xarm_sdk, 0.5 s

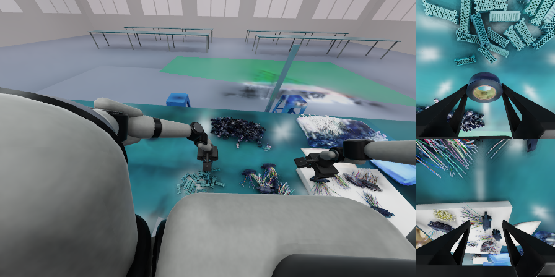R 347 -462 121, -2 -17 -99, 100 -6 -1, 63. L 437 63 77, 10 -2 -100, 1 100 -2, 63. Base. Camera 61 62 650, 69 0 -73, 2 -100 1
right.set_servo_cartesian([346.8, -462.4, 120.8, -179.4, 9.7, 86.6])
right.set_gripper_position(594)
left.set_servo_cartesian([436.8, 62.7, 77.2, -178.9, 5.6, 179.5])
left.set_gripper_position(599)
base.move(0.0, 0.0, 0.0)

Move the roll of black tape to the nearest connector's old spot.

right.set_servo_cartesian([350.3, -395.2, 164.3, -180.2, 10.1, 86.6])
right.set_gripper_position(850)
left.set_servo_cartesian([402.8, 185.6, 72.5, -179.5, 5.3, 179.8])
left.set_gripper_position(217)
